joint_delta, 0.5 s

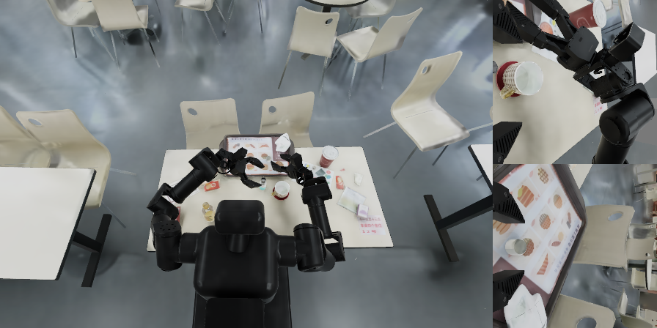R joints -2 -27 -1 -117 -14 46 36, 544 -184 95, 67 56 -48, 64 -77 -1, 62. L joints -44 27 -44 -108 19 45 -63, 397 -102 177, -12 -83 -54, -99 14 1, 96. Camera -172 -34 1351, 48 1 -88, 2 -100 -1

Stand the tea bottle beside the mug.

R500500500500500500500501 L720456750370468463417499
